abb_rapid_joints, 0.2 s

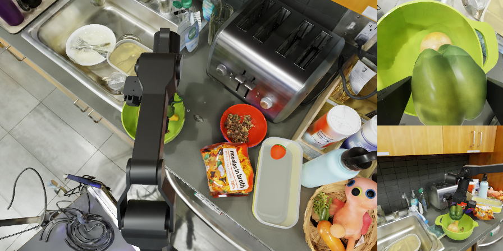R joints 35 120 114 -73 -13 -84, 342 287 143, 2 29 -96, 86 48 16, 74. Camera 173 35 742, 26 23 -94, 61 -79 -2
MoveAbsJ [34.9,119.9,113.5,-73.0,-13.4,-84.0], vmax, fine, tool0;
g_MoveTo 74.5;

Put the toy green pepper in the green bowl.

MoveAbsJ [36.4,117.7,103.8,-70.6,-13.8,-78.0], vmax, fine, tool0;
g_MoveTo 64.8;
